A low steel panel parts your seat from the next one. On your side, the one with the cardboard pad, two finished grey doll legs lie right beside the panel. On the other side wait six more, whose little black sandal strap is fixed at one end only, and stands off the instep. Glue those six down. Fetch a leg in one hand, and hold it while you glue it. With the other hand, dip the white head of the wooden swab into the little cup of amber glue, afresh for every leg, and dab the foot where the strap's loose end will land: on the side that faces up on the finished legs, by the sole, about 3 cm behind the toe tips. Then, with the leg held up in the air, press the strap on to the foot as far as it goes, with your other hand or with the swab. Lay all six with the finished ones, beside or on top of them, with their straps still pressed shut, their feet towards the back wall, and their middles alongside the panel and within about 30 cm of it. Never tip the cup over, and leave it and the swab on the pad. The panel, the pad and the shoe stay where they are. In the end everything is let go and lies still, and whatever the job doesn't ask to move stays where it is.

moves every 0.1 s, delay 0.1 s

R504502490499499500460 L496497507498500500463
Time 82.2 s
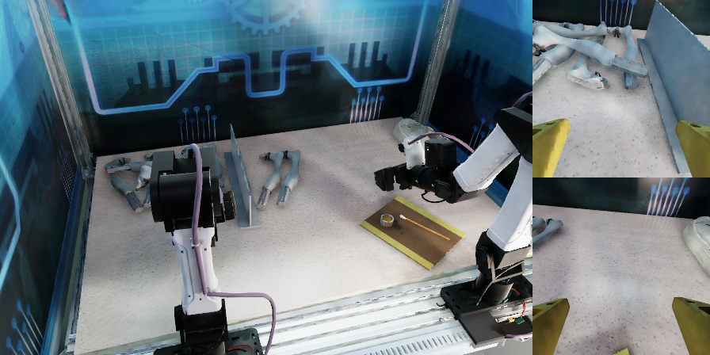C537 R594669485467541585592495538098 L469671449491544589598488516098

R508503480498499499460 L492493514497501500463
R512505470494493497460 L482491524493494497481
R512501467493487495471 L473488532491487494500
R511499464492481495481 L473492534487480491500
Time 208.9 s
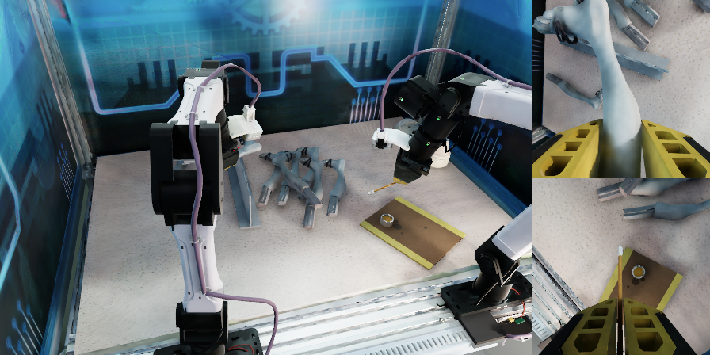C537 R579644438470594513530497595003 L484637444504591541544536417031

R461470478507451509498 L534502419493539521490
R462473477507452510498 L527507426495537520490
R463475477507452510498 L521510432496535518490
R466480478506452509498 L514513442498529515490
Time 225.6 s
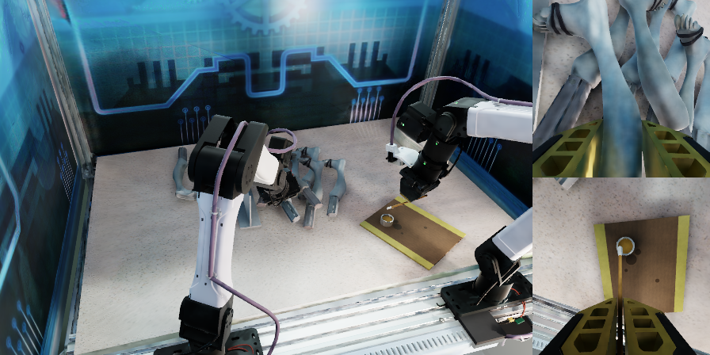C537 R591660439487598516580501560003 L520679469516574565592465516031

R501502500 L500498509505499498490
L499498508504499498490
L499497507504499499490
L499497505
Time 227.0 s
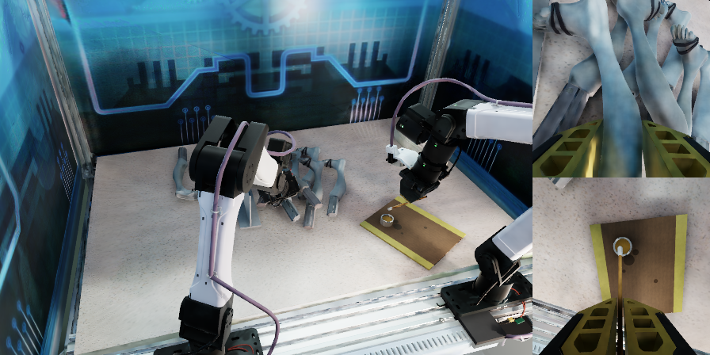C537 R592661440488598517580500559003 L520679471517571569592463516036

hold
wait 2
L500481499
L500462499500500500500
L499445496
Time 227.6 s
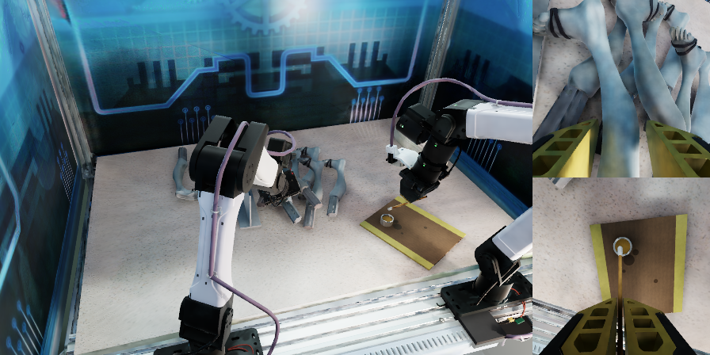C537 R592661440488598517580500559003 L520679471517571568592463516042

L499430495500501500500
L489424494498501502500
L478429491493501506500
L455455497485500511500
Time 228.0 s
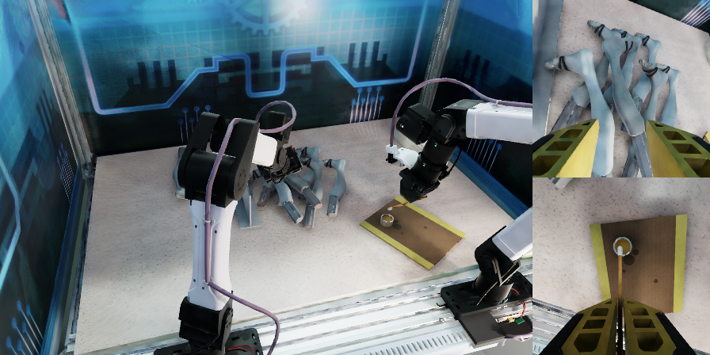C537 R592661440488598517580500559003 L519658473517568571591462515042

L439478501478501515500
L426498503474501517500
L422516501470502517500
L423533495468503515500
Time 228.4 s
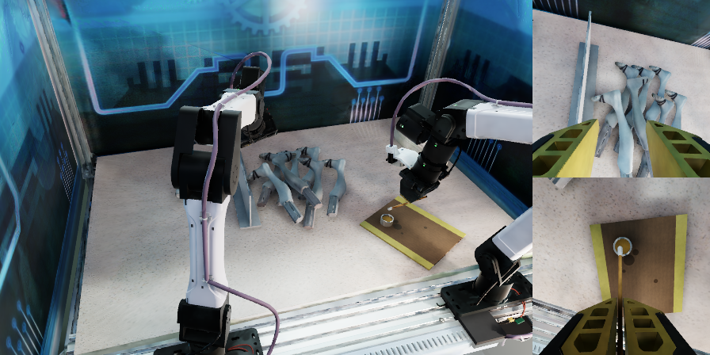C537 R592661440488598517580500559003 L499642482505574567593473523042

L425536492469504512500
L426538491473505510500
L428539492475505509500
L434542491478505508500
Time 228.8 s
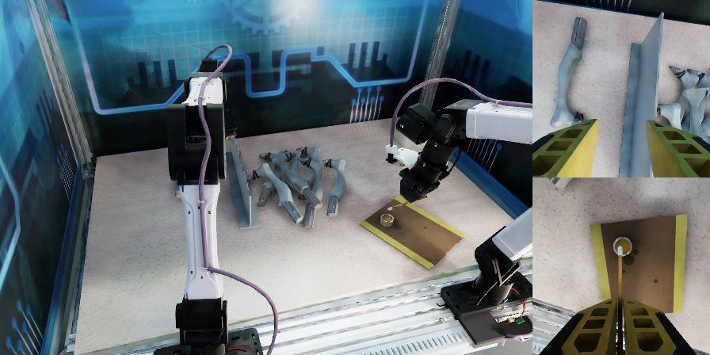C537 R592661440488598517580500559003 L471650487493587549594490531042

L440542492480506507500
L451540489483506506500
L458536489485505505500
L472530491489505502500
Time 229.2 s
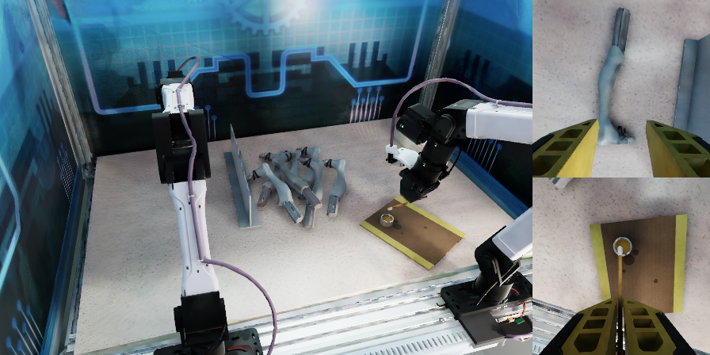C537 R592661440488598517580500559003 L450661489488592538595499531042

L481525495493504500500
L491518494494504499500
L498511494495503499500
L502507495496503499500
